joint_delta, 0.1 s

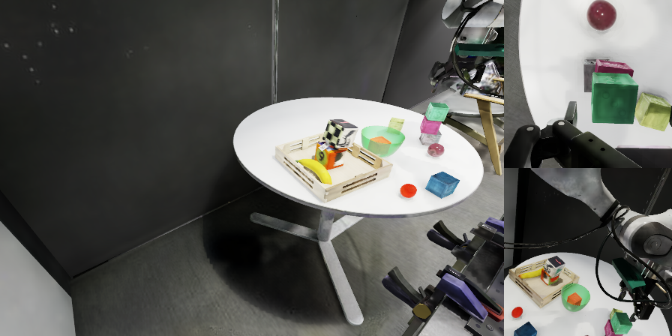R joints -33 45 -20 -72 15 115 1, 514 -544 212, 1 0 -100, 82 57 1, 88. Camera 215 545 525, 67 -47 -57, -59 -81 -4

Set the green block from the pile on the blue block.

R482552500582501471508501
